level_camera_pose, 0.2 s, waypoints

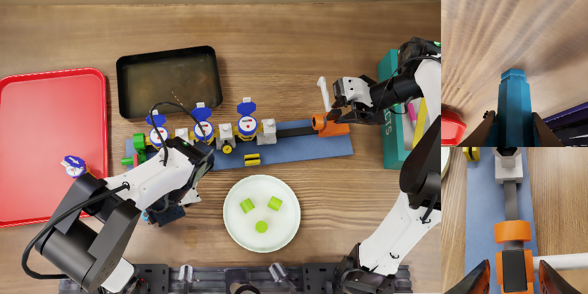R 273 789 341, -64 77 -3, -4 0 100, 37. L -159 858 114, -44 86 -26, 51 0 -86, 24. Camera 906, 0 95 31, 100 0 0
R568697335436577497496500600037 L460714279456586474551500414024

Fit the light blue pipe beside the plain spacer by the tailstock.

R568697335436577497495500600036 L463701280465591479551500414013
